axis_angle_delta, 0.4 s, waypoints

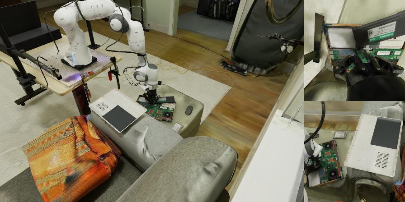R 482 200 23, -2 -4 -100, 94 33 -3, 32. Camera 1116 -738 1056, -42 62 -67, 83 56 0

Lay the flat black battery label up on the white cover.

position: 0.3 0.9 3.1; rotation: 0.08 0.01 1.00 12.9; gripper: 3.1
